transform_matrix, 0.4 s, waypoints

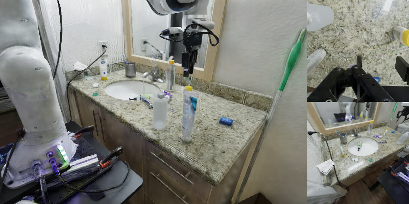R 501 -237 208, -1 1 -100, 97 24 -1, 56. Camera -87 -574 398, 66 60 -44, 68 -74 1
matrix: -0.239 0.971 -0.010 0.501 0.971 0.239 0.013 -0.237 0.015 -0.006 -1.000 0.208; gripper: 0.056

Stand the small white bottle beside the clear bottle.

matrix: -0.377 0.926 -0.011 0.582 0.926 0.377 -0.001 -0.200 0.003 -0.010 -1.000 0.166
